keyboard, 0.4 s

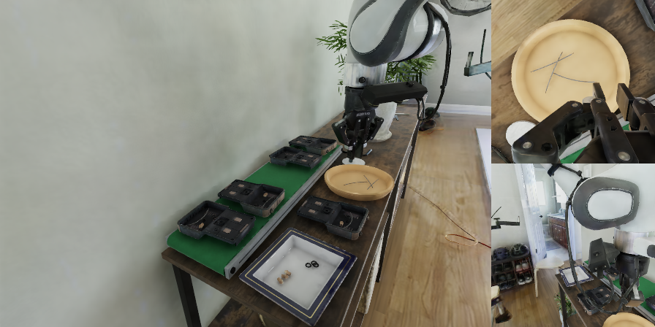R 255 276 619, -1 100 -1, -94 -1 -33, 21. Camera 390, -3 42 91, 100 7 0

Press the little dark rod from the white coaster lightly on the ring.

> d41 f1 w104 e32 x1
